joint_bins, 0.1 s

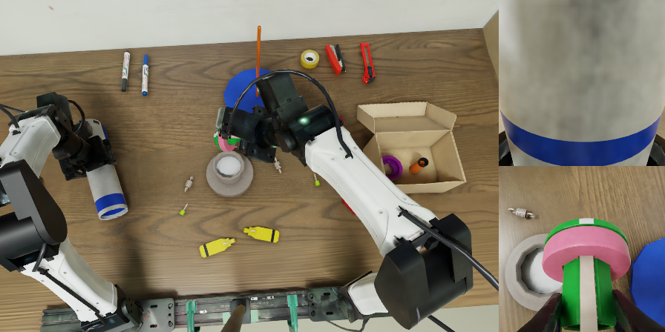R joints 25 94 76 -40 -21 -50, 355 -24 186, 29 53 -80, 95 -23 20, 30. L joints 15 118 83 -54 3 -4, 366 350 36, 1 -3 -100, 35 -94 3, 69. Camera 54 -25 835, 34 -2 -94, -7 -100 0

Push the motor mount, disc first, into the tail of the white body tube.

128 131 139 117 136 133 0 128 128 128 128 128 128 74
